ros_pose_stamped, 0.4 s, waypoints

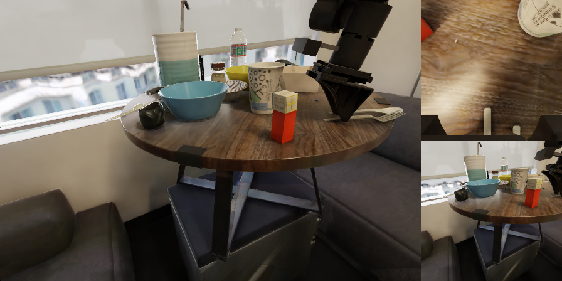R 394 23 16, 17 19 -97, 74 -68 -1, 41. Camera 207 493 189, 74 -48 -47, -57 -82 -6
pose: {position: {x: 0.3937, y: 0.0230, z: 0.0163}, orientation: {x: -0.909, y: -0.398, z: -0.116, w: 0.055}}
gripper: {position: 0.0408}

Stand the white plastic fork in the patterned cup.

pose: {position: {x: 0.3940, y: 0.0237, z: 0.0098}, orientation: {x: -0.908, y: -0.398, z: -0.118, w: 0.053}}
gripper: {position: 0.0411}
